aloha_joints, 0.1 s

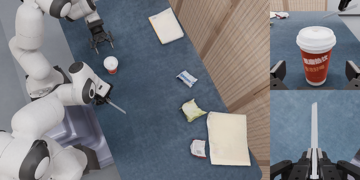R joints 31 -17 18 -159 -23 138 72, 279 -20 148, 23 -27 -93, -76 -64 0, 6. L joints 20 25 18 -136 -57 88 122, 361 281 107, 6 -96 -26, -100 -7 0, 85. Camera 297 -395 1414, 10 28 -95, 94 -34 0
[0.346, 0.441, 0.314, -2.374, -1.003, 1.534, 2.137, 1.00, 0.543, -0.291, 0.317, -2.782, -0.410, 2.404, 1.254, 0.07]

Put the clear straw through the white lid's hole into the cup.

[0.346, 0.441, 0.314, -2.374, -1.003, 1.534, 2.137, 1.00, 0.607, -0.353, 0.188, -2.723, -0.175, 2.347, 0.979, 0.00]
